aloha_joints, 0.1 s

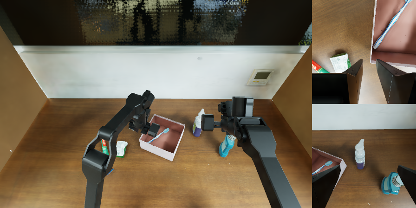R joints -1 71 73 -44 1 1, 353 -253 296, 74 -3 -67, -4 -100 1, 86. L joints -23 122 110 -75 -5 -2, 397 94 139, 9 6 -99, -35 -93 -9, 20. Camera -48 12 826, 68 0 -73, 0 -100 0
[-0.396, 2.125, 1.927, -1.311, -0.090, -0.030, 0.24, -0.013, 1.233, 1.268, -0.772, 0.023, 0.009, 1.00]

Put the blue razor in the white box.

[-0.290, 2.037, 1.749, -1.234, -0.069, -0.167, 0.25, -0.013, 1.233, 1.268, -0.772, 0.023, 0.009, 1.00]
